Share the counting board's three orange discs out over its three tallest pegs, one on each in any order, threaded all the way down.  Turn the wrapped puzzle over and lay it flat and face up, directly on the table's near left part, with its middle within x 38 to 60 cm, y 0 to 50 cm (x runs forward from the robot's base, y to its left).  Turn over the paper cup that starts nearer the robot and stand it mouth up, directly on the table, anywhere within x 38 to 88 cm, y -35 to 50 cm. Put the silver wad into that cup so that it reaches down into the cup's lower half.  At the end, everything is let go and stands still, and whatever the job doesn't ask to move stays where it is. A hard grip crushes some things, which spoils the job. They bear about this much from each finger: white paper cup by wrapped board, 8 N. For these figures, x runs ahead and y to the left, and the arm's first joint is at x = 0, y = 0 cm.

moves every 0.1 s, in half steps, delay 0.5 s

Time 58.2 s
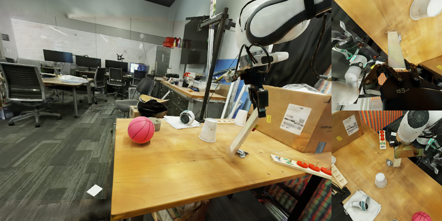C517 R588531368541591490527498596053e623442276

R421504467500470456490
R422504469500470456490
R420508476502474461490
R420514481504480467490
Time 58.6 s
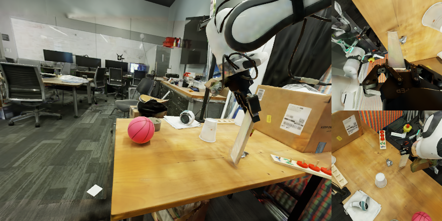C517 R577534360560580497508498600053e619444284

R418520490505488477490
R420524495505494484490
R418528502505500490490
R415536503506504494490e418562538
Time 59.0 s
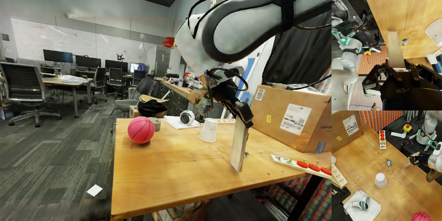C517 R566536353574567508489500599053e612449292

R410544501507504496490e411568530
R407552500507504496490
R427542502507506496490
R430548505506506494490
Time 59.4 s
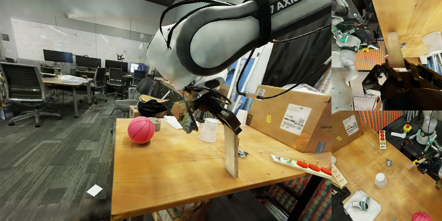C517 R556540349579560513482502598053e603455300

R430550505506506494490e418570507
R439544506508506493490e425562498
R437552502509504495490
R435560496507504496490
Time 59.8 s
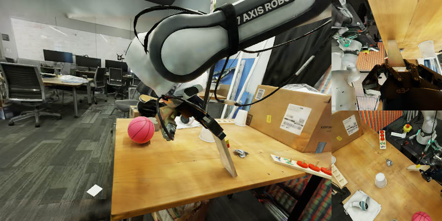C517 R544547347578561514481503598053e594462304

R441554499508506497490
R443564500508506497490
R446568501509504497490e430570481
R453560503509504497490e437562475
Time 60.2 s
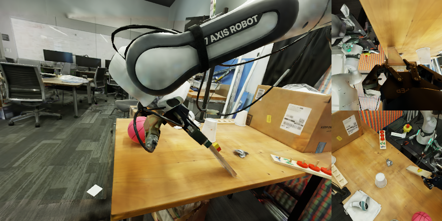C517 R536555347579560513481503598053e586470306

R456558502509502497490
R461552503508502499490
R465546503507502502490
R468536506507502502490e464534476
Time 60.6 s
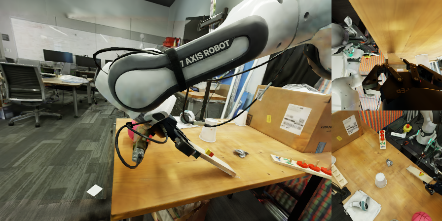C517 R530564346579560512482504598053e578478306

R473530507509502501490e468528473
R475522506509502501490
R479518505506500500490
R479516505506498500490
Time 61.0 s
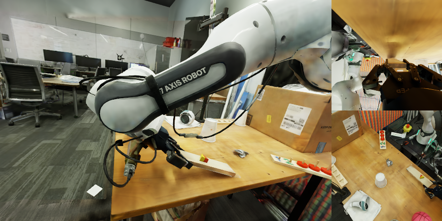C517 R526573345581558512482504598053e573484305

R479516507e477516474
R479516507505500503490e477516470
R481512506507498502490
R483504506506498500516
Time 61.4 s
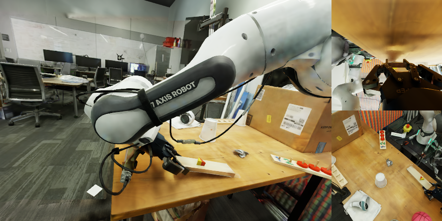C517 R525578345581558512484503599053e570488303

R483500506506498500516
R484496508504498501516
R486494509504498501510
R486494509
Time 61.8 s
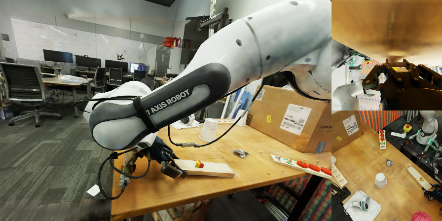C517 R524582345580558511485503599053e568489302

R488494508506498500500
R489496506
R492498503
R496500501
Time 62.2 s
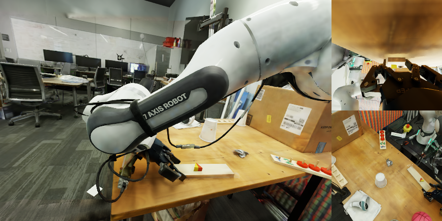C517 R524582344580558511485502599069e567490301

hold
hold
hold
hold
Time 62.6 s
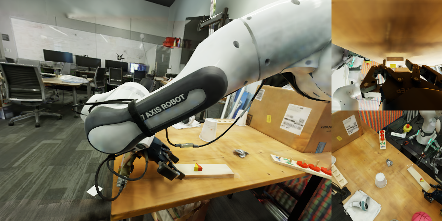C517 R522581345580558513484500599068e567490300

hold
hold
hold
R503468503496500514500
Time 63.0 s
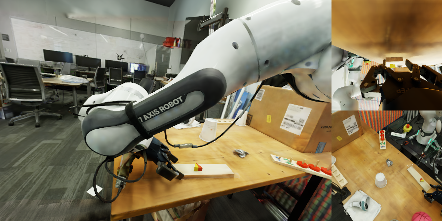C517 R522582346580558514483499599068e566490299

R504438507494500527500
R522424528494498527513
R547420545496498520513
R563434548498496511511e563404493
R570454550497494505500e552424493
R573468554500494500500
R572472558501492497500
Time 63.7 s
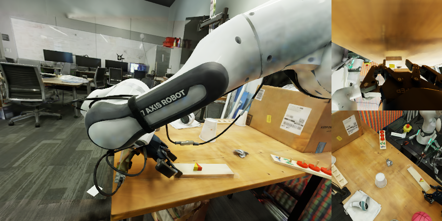C517 R520578348575564513484500599070e569486300

R556480540502494499500
R556476547502494499500
R558470554501492497500
R567464566503490497500
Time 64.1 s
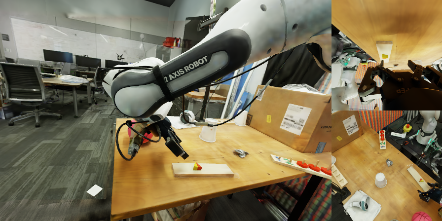C517 R527569358572568512483500599081e576477301

R555470551503492497500
R556470553504492499500
R557470557503492497500
R564466565503490497500
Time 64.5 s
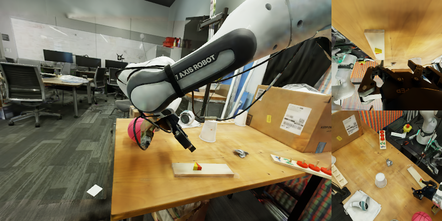C517 R533567366572568512482501598081e579474302

R553472550503492497500
R555472551503492497500
R556470555503490497500
R562466566503490497500
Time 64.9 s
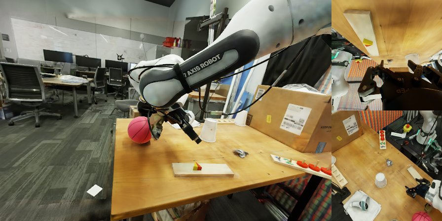C517 R540563375573567513481501598081e582472304

R550472549503492497500
R553472552501492497500
R555470555503492497500
R560466564503490497500
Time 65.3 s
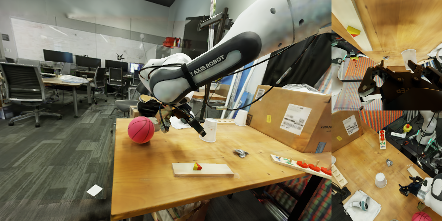C517 R546560384573567515479501598081e584471306

R548472549503492497500
R550472553501492497500
R551472557501492497500
R551470563503490497500
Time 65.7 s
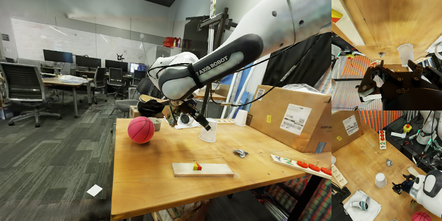C517 R553557393573566516477501597081e587470308

R543474553503492497500
R537486547503492497500
R530496538501494497500
R527504535501494497500
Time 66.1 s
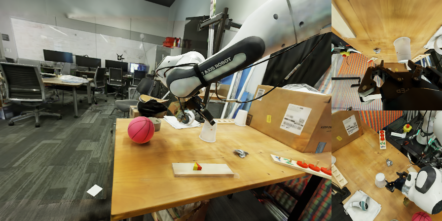C517 R559554401574565518476501597081e589470310

R524508532501494497500
R521510531503494497500
R518510528503494497500
R515510525503494497500
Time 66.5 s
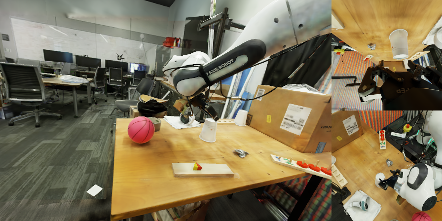C517 R565552408574565519474501597081e591469311

R514508523503494497500
R516508522501494497500
R516508522501494496500
R512506517501496496500
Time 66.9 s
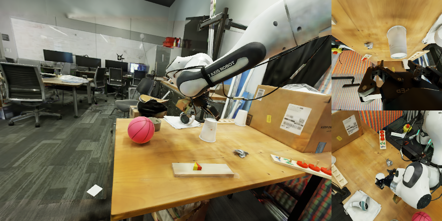C517 R568553412573565520473501596081e592470313

R509504514
R504502511
R504500511
R504500511
